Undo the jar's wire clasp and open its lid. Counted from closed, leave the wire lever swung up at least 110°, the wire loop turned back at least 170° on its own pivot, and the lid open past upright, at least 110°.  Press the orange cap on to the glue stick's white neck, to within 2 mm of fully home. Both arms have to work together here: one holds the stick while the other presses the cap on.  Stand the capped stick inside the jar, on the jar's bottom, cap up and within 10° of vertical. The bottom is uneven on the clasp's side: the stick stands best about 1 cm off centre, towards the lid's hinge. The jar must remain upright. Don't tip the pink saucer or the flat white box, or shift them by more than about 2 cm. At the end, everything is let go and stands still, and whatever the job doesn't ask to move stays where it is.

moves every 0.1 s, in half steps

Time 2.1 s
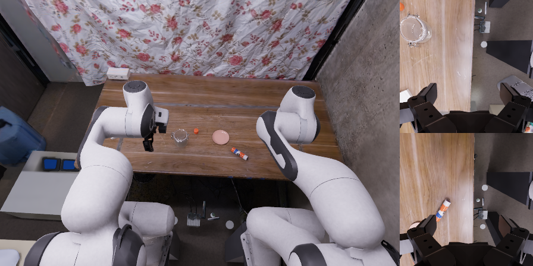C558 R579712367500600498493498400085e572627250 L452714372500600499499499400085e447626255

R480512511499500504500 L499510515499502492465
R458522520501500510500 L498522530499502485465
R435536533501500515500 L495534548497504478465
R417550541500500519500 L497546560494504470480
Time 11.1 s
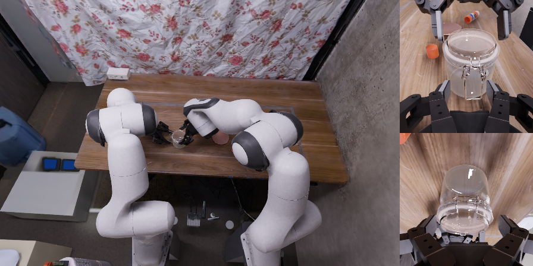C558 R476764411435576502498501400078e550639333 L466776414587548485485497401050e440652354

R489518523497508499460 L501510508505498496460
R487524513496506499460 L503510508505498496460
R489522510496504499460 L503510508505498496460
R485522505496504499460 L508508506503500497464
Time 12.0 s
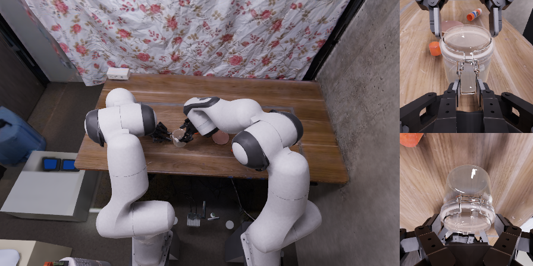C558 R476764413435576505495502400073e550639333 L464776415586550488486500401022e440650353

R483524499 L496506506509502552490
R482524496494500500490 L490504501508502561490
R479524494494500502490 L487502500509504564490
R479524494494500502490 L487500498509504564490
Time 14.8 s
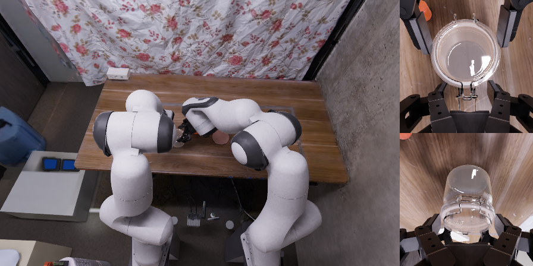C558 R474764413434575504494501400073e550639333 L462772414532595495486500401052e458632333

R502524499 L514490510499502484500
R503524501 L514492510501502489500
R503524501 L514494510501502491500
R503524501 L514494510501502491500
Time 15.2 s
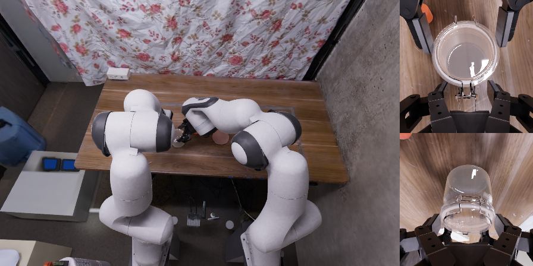C558 R474764413434575504494501400073e550640333 L463772414534594495486500401052e457632333

R503524501 L514494510499502492500
R503524501 L511496509500502494500
R502524499 L509498508
R502524499 L508500506
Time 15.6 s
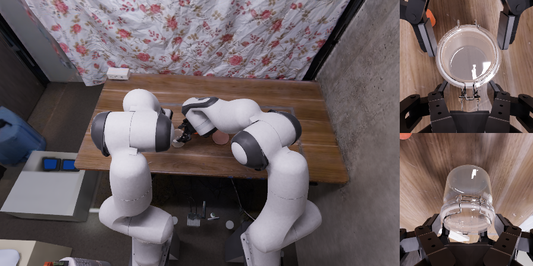C558 R474764413434575504494500400073e550640333 L463771415536593495485501401052e457632333

R502524499 L506500504
R502524499 L506500504
R502524499 L506500504
R502524499 L506500504
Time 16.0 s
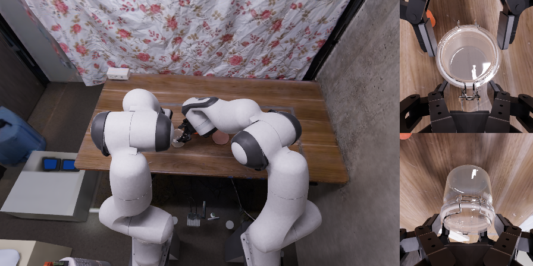C558 R474764413434575504494500400073e550640333 L463771415537593495485500401052e456632333

R502524499 L506500504
R502524499 L506500504
R502514499 L497502503499498496500
R502504499 L488502502499496492500
R502504499497498499514 L480502503498494488500
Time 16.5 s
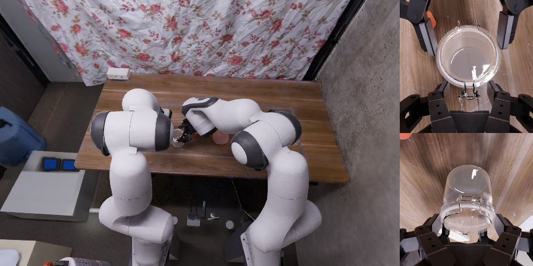C558 R474764413434575504494500400073e550640333 L463771415540592495485500401052e456632334

R502504499497498499512 L473502501498492488500
R502504499499498498512 L473502503498494494500
R503504501499498498509 L473506503
R497502505 L479508501
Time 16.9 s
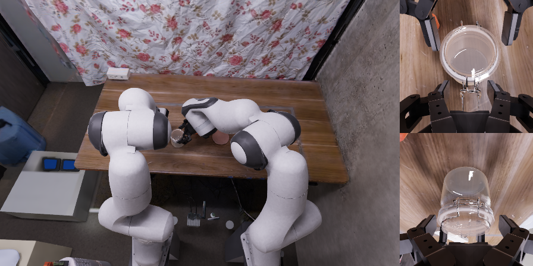C558 R474765412434575503495499400085e549640334 L462770415545589495487500401052e454632335

R492500507 L481510500
R491496510 L482510498
R487498511 L480510498
R485500511 L480510498
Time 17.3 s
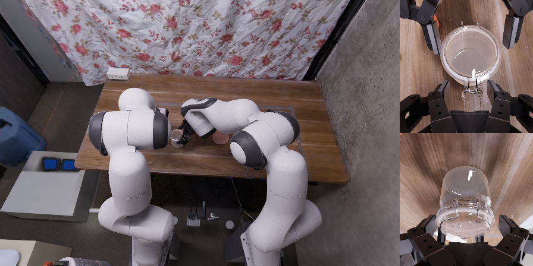C558 R472766412434575502496499400085e549641334 L462771415545589494488500401052e454633335

R487500511501498497500 L483508499
R485502511 L485506501
R485502511 L492502501
R487502513 L496500501
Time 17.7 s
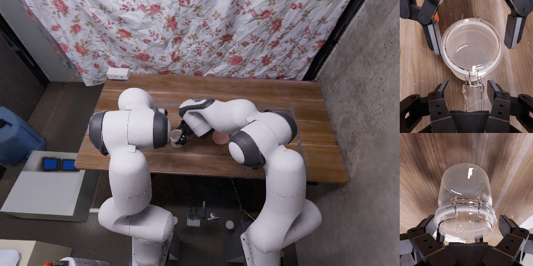C558 R470767411434576501497499400085e548642335 L460772415544590495489500401052e454633335

R492500513
R496496514
R501494515
R501494515
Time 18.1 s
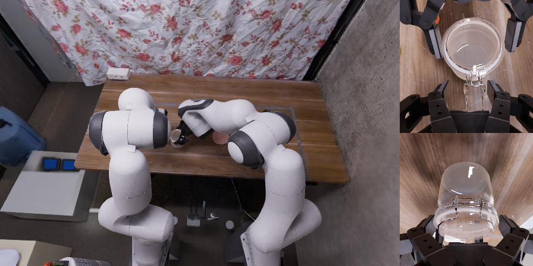C558 R469767412435576501497499400085e547642336 L460771415544590495489500401052e454633335

R502494512
R501496508
hold
hold
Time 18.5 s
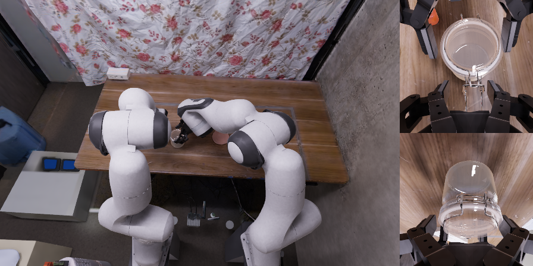C558 R469767413435576502496500400085e547642336 L460772415543590495488500401052e454633335

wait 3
R501500496500498500500
R500500494500496500500
R500500494
R500500494
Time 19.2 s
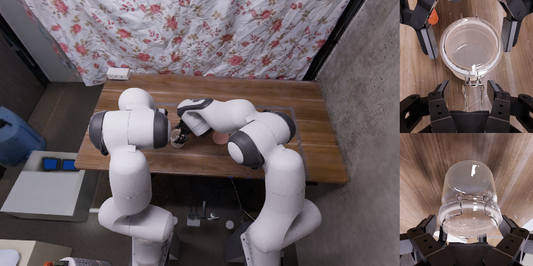C558 R469767413435576502497500400085e547642336 L460772415543590495488500401052e454633335

R501500496499498503460
R501500496499498503460
R501500496499498503460
R503502495498498501460
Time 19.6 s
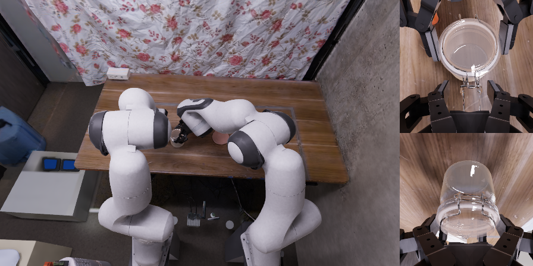C558 R469766413435576502497500400076e547642336 L460772415543590495488500401052e454633335

R503502495498498501460
R503502495498498501460
R503502495
R503502495
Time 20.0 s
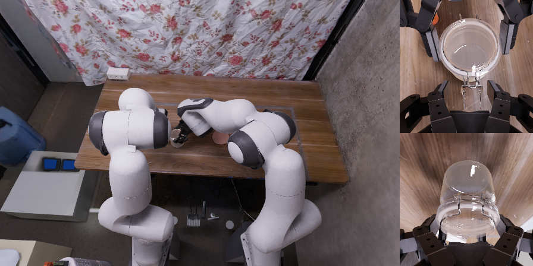C558 R469766413435576501498499400076e548642336 L460772415543590495488500401052e454633335

R503502497
R501502497
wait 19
L496498495500496500500
L493498492500492500500
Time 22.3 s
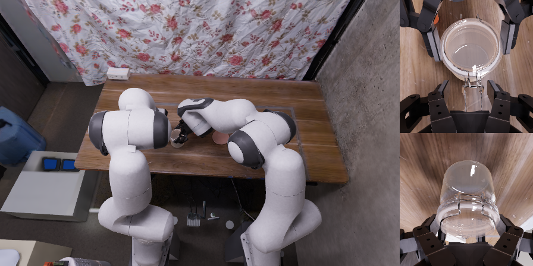C558 R469766413435576501498499400076e548642336 L460771415543590495489500401052e454633335

L493500492502492499500
L495500491502494499500
L497500491502496499460
L498500494501496497460
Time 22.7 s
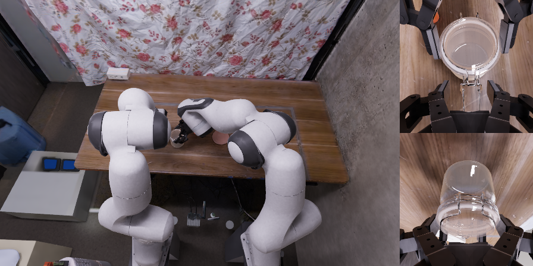C558 R469766413435576501498499400076e548642336 L459771415543590495490500400044e454632335

L498500494501496497460
L499502496501496497463
R499502496 L498502501502496499472
R499502496 L498502501502496499472
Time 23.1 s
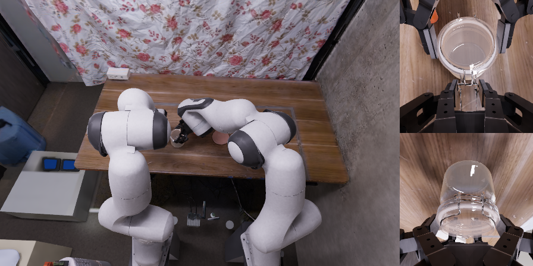C558 R469766413435576501498500400076e548642336 L459771414543590495491499400028e454632334

R499502496 L494500500503496516472
L492498501506498530490
L490494501505498545490
L488492502505500553490
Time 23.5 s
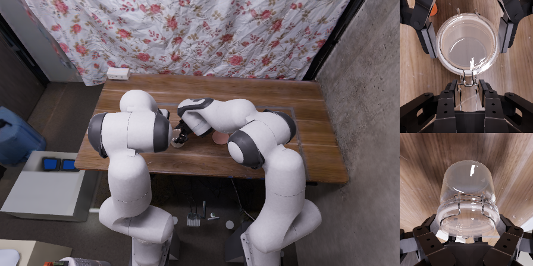C558 R469766413435576501499500400076e548642336 L459771414530595498492500400028e456631332

L488490502505500539490
L490488501503500522490
L490484501501500510490
L488478502500500506490
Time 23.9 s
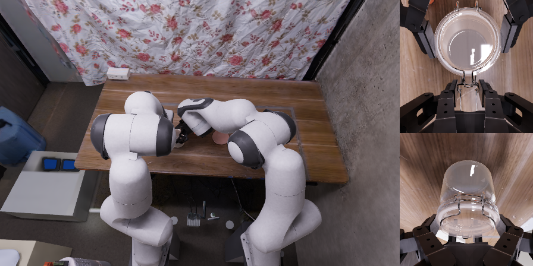C558 R469767413435576501499500400076e548642336 L458770414519598499492501400028e458629329

L491474503498500494490
L494472502499502484490
L499474503496502470490
L503474501495502455490
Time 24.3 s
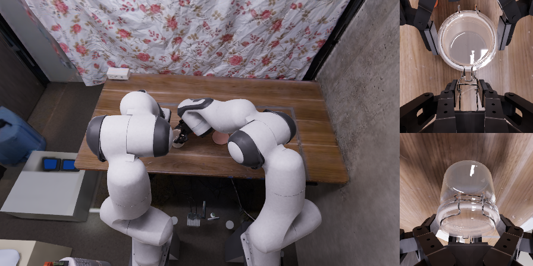C558 R469766413435576500500500400076e548642336 L457767414527596499493501400028e456629328

L505478503495502447490
L508482504493504443490
L508488506493504443490
R506502504 L506498511495506442490
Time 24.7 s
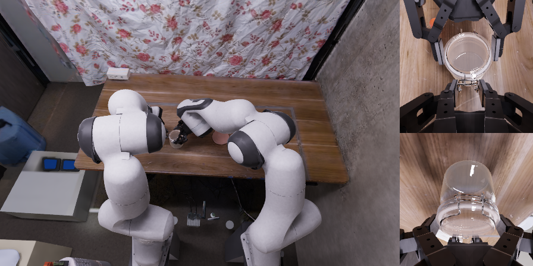C558 R468766411435576499501499400076e547642336 L458763412553585498495500400028e450629330

R509502508500506500490 L503504514495506442490
R510502509500506500490 L506504517495506441490
R510502509502506499490 L506504517495506441490
R510502509502506499490 L508502516495506441490
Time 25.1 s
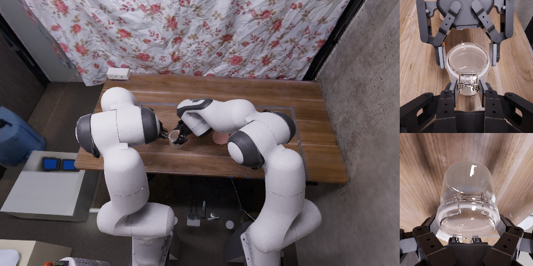C558 R468766411435576499501499400076e547642336 L458763412574567496495500400028e445635338

R510502509502506499490 L510502516496506438490
R510502509502506499490 L511500515496506438490
R510502509502506499490 L511500515496506438490
R510502509502506499490 L511500515496508438490
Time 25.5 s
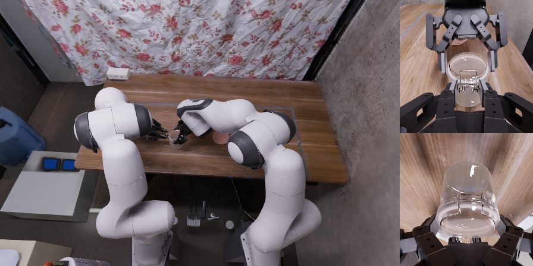C558 R468766411435576499501499400076e547642336 L458762412590544496495500400028e438643346

R510502509502506499490 L511500515497508453490
R510502509502506499490 L513500514498506469490
R510502509 L513502514499506484490
R510502509 L513502513499506492490
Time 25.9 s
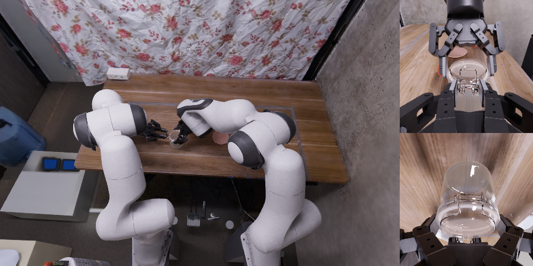C558 R468766411435576499500498400076e547642336 L458762412595531494494499400028e433649351

R510502509 L513502513500506494490
R509502508 L513502513500506494490
R509502508 L510502511500504494490
R506502504 L507502508500504494490
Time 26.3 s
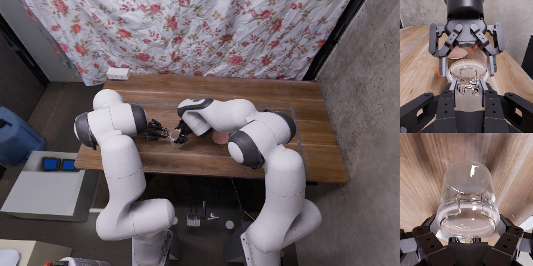C558 R469766412435576500498499400076e548642336 L459762414595530493493500400028e433650352

L506502504
hold
R497502497
R497502497
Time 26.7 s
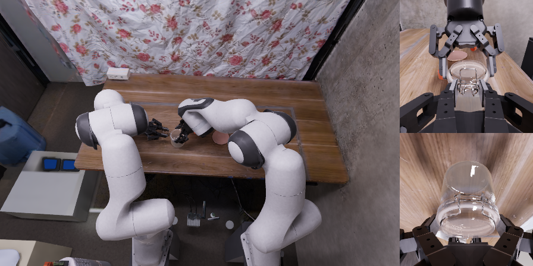C558 R470766413435576501498499400076e548642336 L460762414596528492492499400028e433652353

R496502495
R496502495
R496502495 L499502498501500502522
R496502495 L499502498501500502522
R496502495 L499502498501500502522
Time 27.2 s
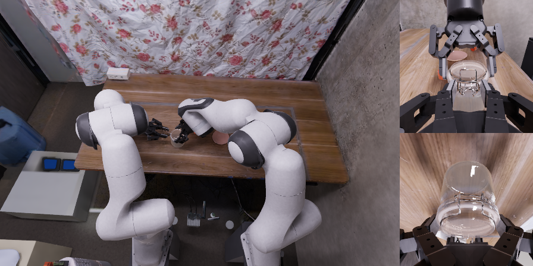C558 R470766413435576501498499400076e548642336 L460762414596528492491500400040e433652353

R496502495 L497502499501500502516
R496496495503500509490 L493502498501498510500
R496490495503500520490 L491502499502498518500
R499482496506498536490 L494500496502498531500
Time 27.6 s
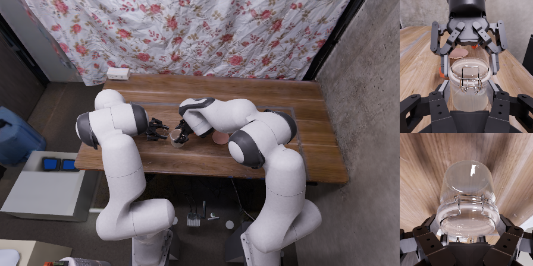C558 R470766413432573502497499400076e549642336 L460764416595531493492500400050e434651353

R501474496506498549490 L501492491503500539500
R502470499507498557490 L505484484501500548500
R503468501508498561490 L504480482503500552500
R501468502510498560490 L504478480503500552500
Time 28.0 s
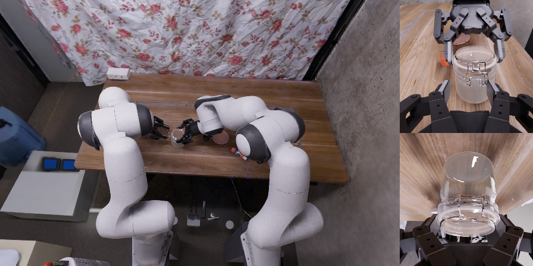C558 R472763412415553503497499400076e555643340 L461765416587550494492501400050e439644348

R498470501511498558490 L500480481502500550500
R492476501510498543490 L497484480500500538500
R490478501510498541490 L495488480500500532500
R488478502510500541490 L492492482499500530500
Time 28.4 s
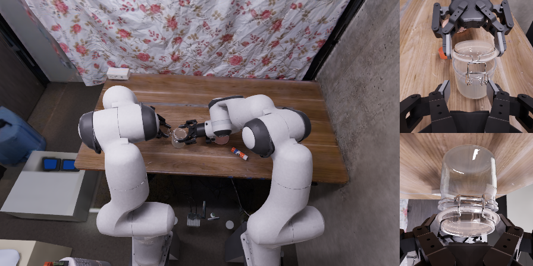C558 R474761412406533503497501400076e561646344 L462763416576564494492501400050e445637341

R488478502510500543490 L489494480499498523500
R491480503510500543490 L490492484499498517500
R491484503509502533490 L492490484499500511500
R487488504509502520490 L493492485499500509500
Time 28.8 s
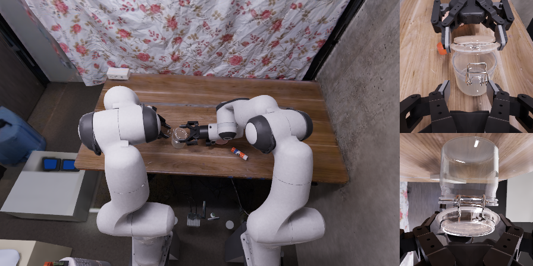C558 R475759411401517503497502400076e565650348 L462763415573568495492501400050e446635339

R483492506508502512490 L492492488498500507500
R481494506506500506490 L490492489498500507500
R482494508506500506490 L492492488498500507500
R484494510508502504490 L495492491
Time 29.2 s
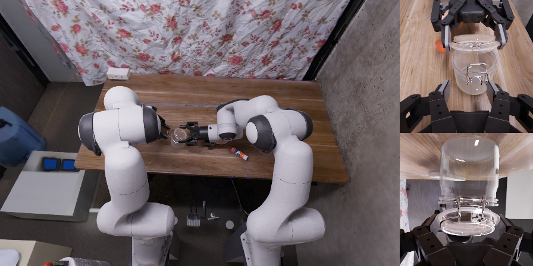C558 R474759410401515503497501400076e565651349 L461763415571571494492500400050e446635338

R487492513508502504490 L498492494
R490492514508502504490 L499496496
R491490518508502504490
R493490517506504504490
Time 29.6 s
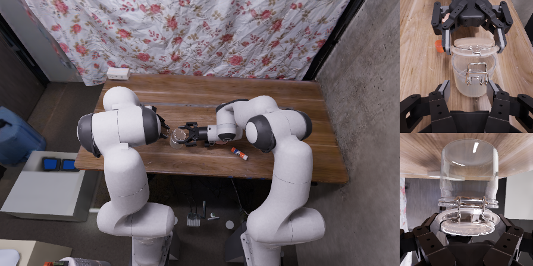C558 R473759410401514503498503400076e565651349 L461762414570571495492500400050e447634336

R496490518503504503490
R499492515
R504494511
R505496509
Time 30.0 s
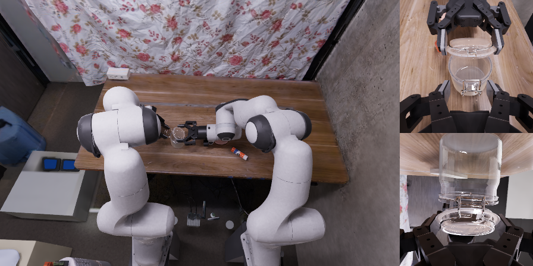C558 R473758412401513504496504400076e565652350 L460762414570571495492500400050e447634336

R503498503
hold
hold
hold
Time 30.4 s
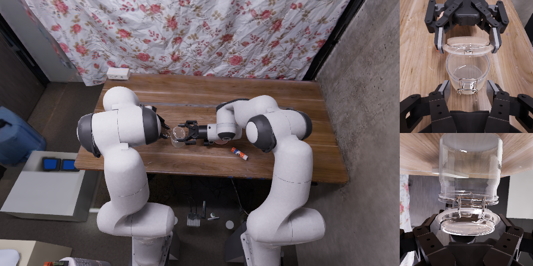C558 R473758412401513505496504400076e566652350 L460762414570571495492500400050e447634336

hold
hold
hold
hold
hold
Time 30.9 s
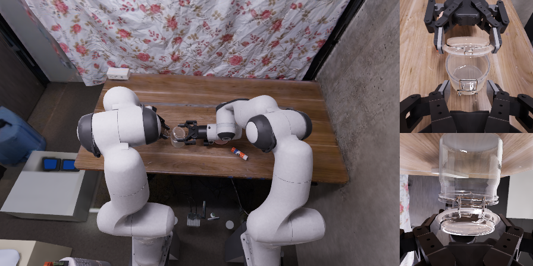C558 R473758412401513505496504400076e566652350 L461763414570571494492500400050e447634337

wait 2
L499498504
L499498504
L511500502
L523502501
L535500499
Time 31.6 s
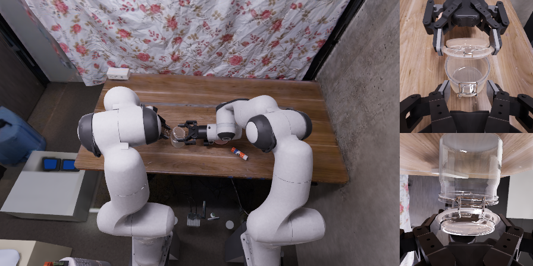C558 R473758412401513505496504400076e566652350 L462763413570571494491500400050e447634337

L540500499
R500500500499500498490 L538500500
R500502500501500496490 L535500499
R500502500500500494490 L525498500502494499500
